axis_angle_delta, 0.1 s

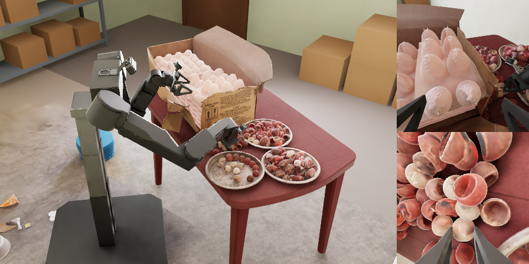R 518 40 32, 1 39 -92, 43 -83 -35, 27. L 360 240 264, 93 1 -37, 0 -100 -1, 99. Camera 172 -1542 1217, 11 82 -56, 99 -13 0

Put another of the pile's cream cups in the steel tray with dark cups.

right position: 0.6 0.3 3.4; rotation: 0.61 -0.71 0.35 1.7; gripper: 2.2
